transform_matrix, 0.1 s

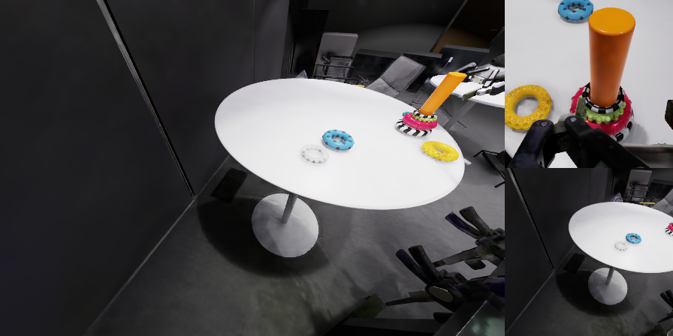R 555 -327 134, 29 77 -57, 93 -37 -2, 78. Camera 351 492 328, 62 -30 -73, -43 -90 1
matrix: 0.228 0.929 0.291 0.555 0.524 -0.369 0.767 -0.327 0.820 -0.023 -0.571 0.134; gripper: 0.078

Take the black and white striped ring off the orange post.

matrix: 0.176 0.951 0.255 0.544 0.545 -0.310 0.779 -0.322 0.819 0.002 -0.573 0.134
